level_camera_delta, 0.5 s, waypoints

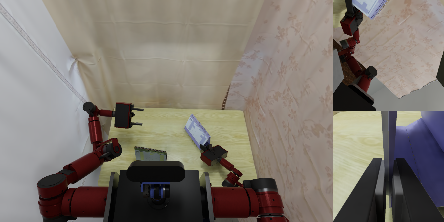R 219 1169 471, -57 41 72, 82 27 50, 4. L -167 957 572, 99 6 -10, 11 -67 73, 77. Camera 1229, -1 84 54, 100 1 0

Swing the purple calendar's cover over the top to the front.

R479350579532500548496 L500500500500500500501
